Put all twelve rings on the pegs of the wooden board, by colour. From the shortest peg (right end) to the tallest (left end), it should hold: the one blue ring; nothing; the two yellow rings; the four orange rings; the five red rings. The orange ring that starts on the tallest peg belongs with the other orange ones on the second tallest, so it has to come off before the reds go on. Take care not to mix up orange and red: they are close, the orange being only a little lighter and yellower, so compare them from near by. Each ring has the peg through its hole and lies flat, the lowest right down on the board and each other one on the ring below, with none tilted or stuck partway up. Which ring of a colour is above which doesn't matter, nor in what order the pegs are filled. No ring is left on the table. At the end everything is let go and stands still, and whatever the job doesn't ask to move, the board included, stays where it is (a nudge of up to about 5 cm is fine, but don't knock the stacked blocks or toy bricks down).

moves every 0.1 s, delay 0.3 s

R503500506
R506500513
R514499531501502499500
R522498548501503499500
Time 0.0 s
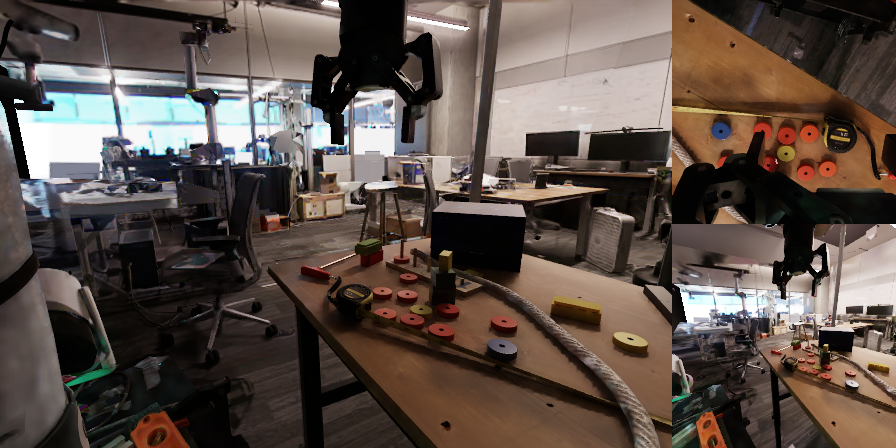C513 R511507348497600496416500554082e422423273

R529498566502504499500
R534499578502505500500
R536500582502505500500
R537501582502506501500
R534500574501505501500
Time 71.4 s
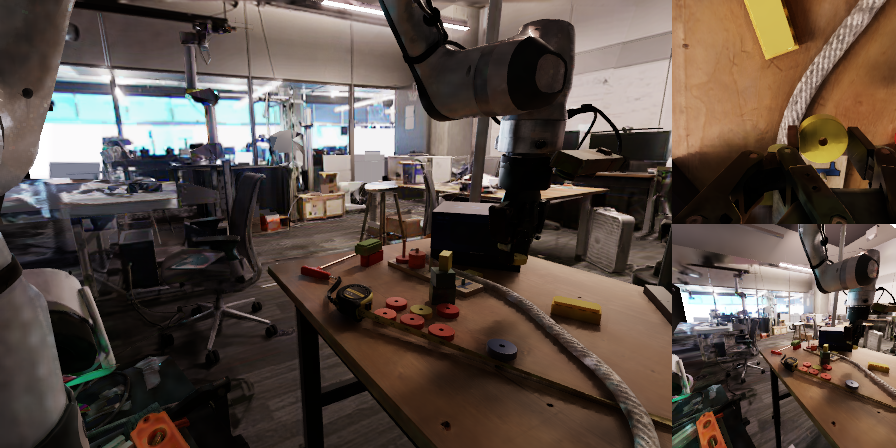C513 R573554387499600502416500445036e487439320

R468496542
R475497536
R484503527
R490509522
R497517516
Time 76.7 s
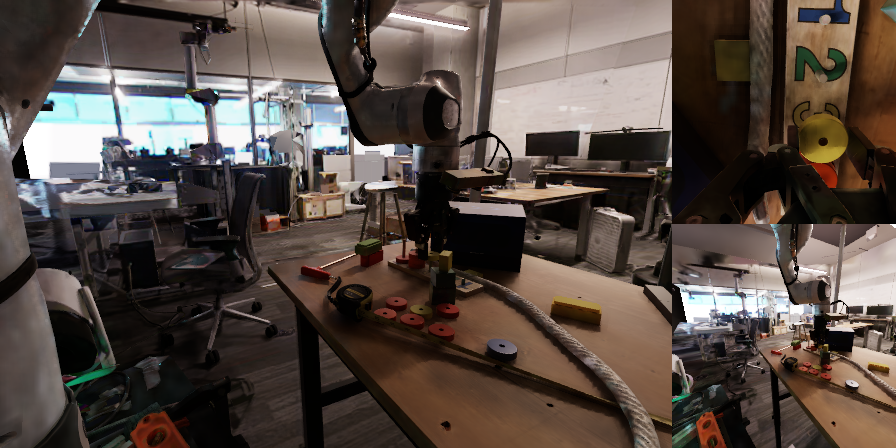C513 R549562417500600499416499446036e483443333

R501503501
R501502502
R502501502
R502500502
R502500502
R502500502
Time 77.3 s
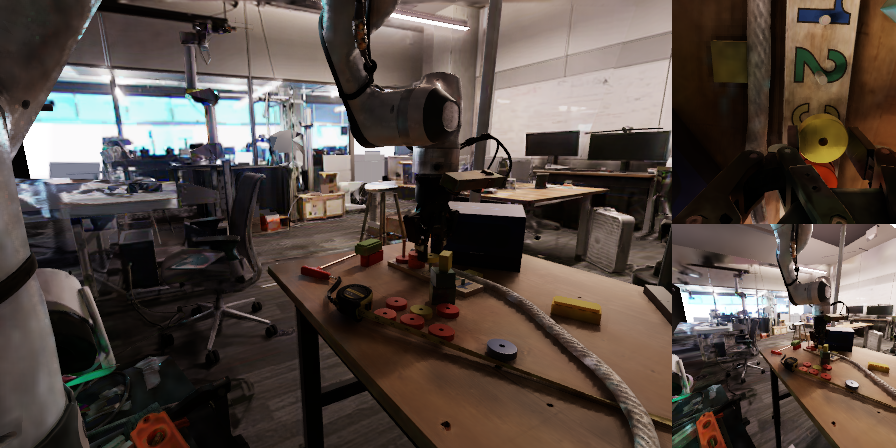C513 R549563416499600499416499446036e483443333

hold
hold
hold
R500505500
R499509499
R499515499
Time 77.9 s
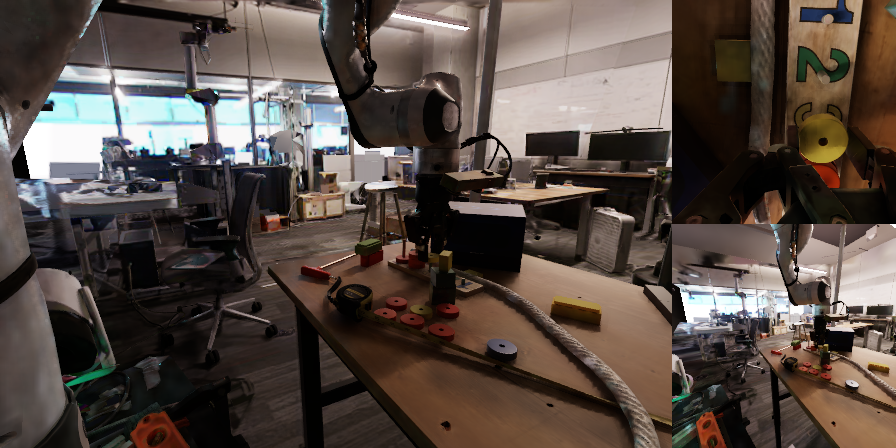C513 R549563417500600500416500446036e483444333

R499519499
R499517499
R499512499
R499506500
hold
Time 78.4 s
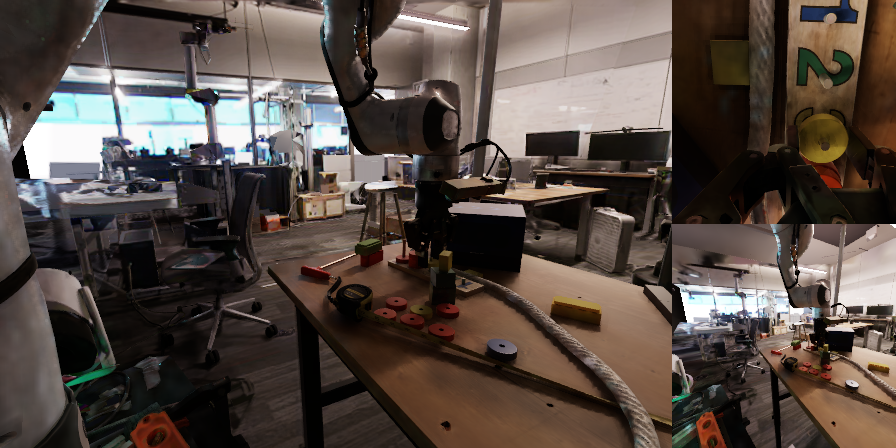C513 R549567417500600500416500446036e484445334

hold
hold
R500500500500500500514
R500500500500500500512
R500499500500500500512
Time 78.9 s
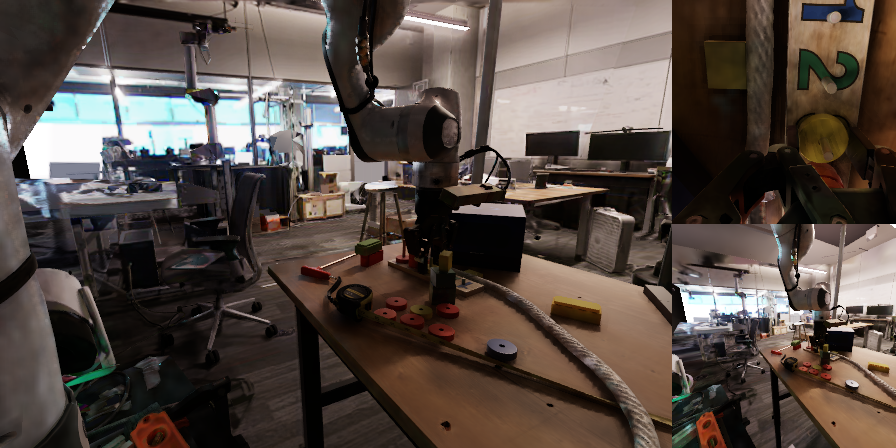C513 R549569417500600500416500446036e485446334

R500499500500500500506
R497485497
R493470493
R494446486500502500500
R493425478500504501500
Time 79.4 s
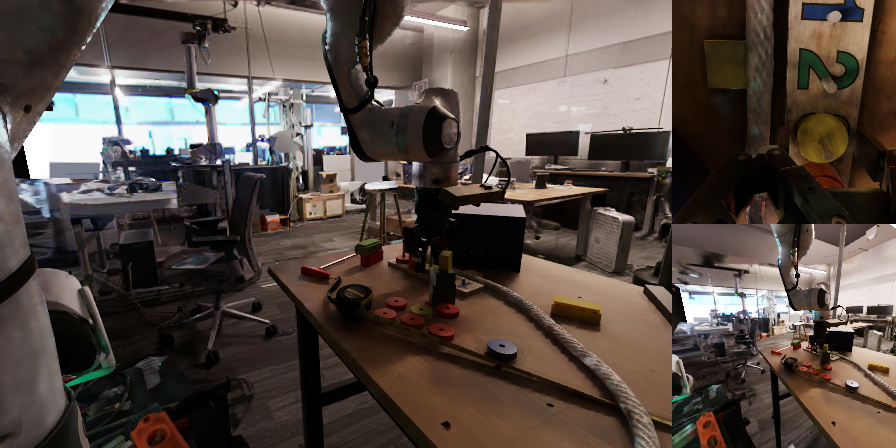C513 R549569417500600500416500446047e484445334

R493421458499509502500
R493425441499514503500
R494447421500519503500
R495469409500523504500
R494492401500525504500
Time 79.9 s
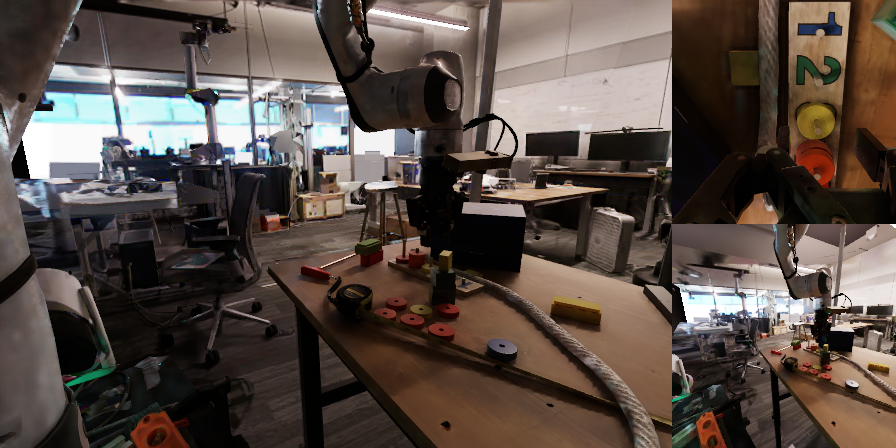C513 R551552413503600500414503449047e479438329

R494506400501526504500
R493522406502525503500
R492532412503524502500
R490541425503521501500
R490546435503519501500
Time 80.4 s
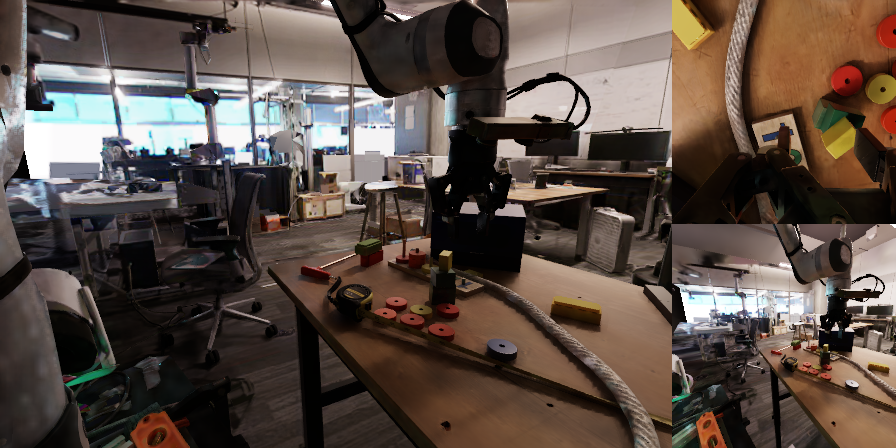C513 R556544381501600498403501476047e471428315

R490544451503515501500
R492541464503512501500
R495532479503509500500
R498526489502506500500
R499517496502504501500
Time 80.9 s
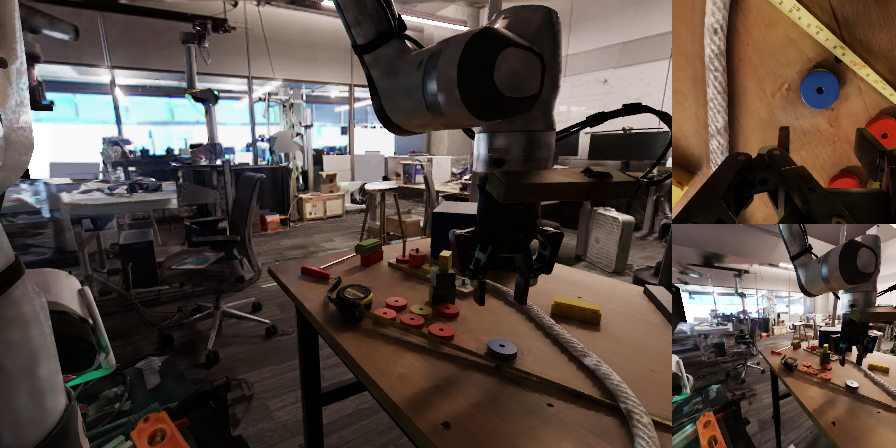C513 R556560353500600498400500500047e470426309

R499509500502503501500
R500504502502502501500
R501501502
hold
hold
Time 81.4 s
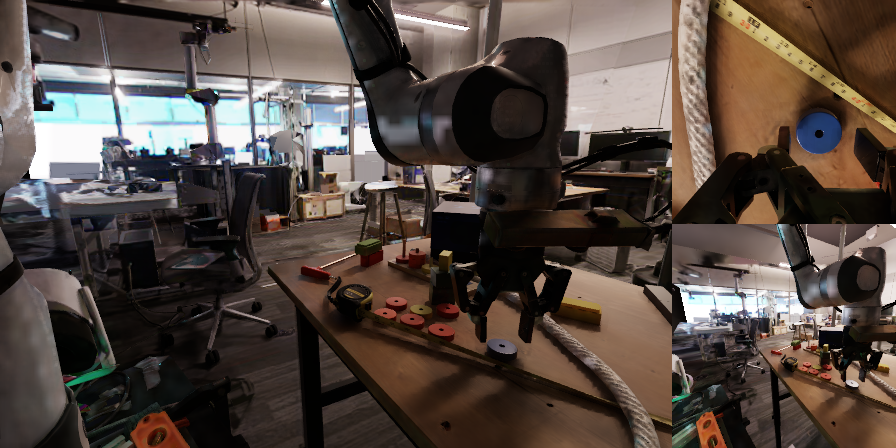C513 R555568348500600498400501506047e474428309

hold
hold
hold
hold
R500500502
hold
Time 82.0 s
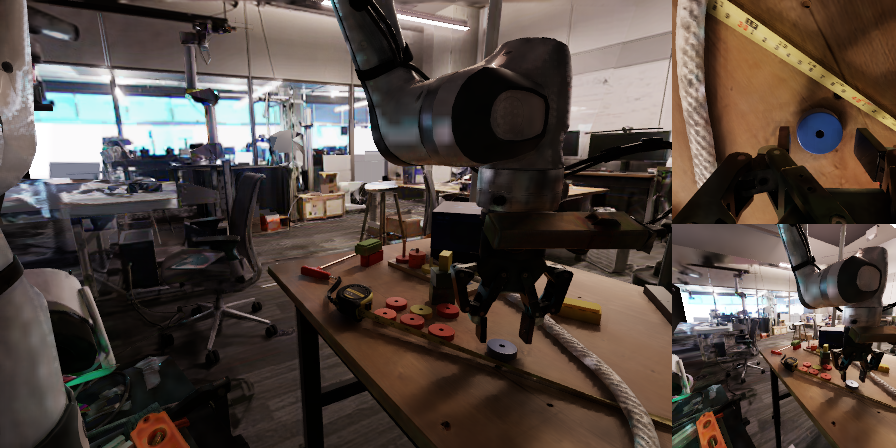C513 R555569348500600499400500508047e474428309

hold
hold
R501505500
R501510500
R501512500
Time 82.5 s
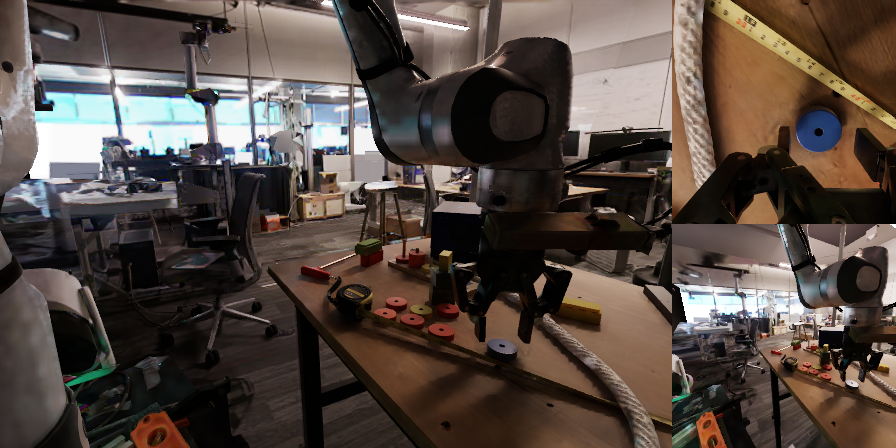C513 R554569349500600500400500507047e474428309

R500513500
R500509500
R500505500
hold
hold
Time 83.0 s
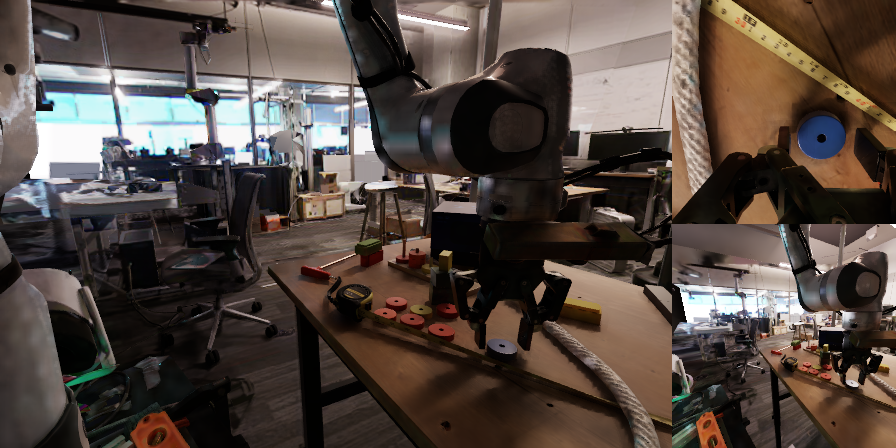C513 R555571349500600500400500507047e476429310

hold
R501500501500500500460
R501500500500500500460
R500500500500500500460
R500500500500500500464
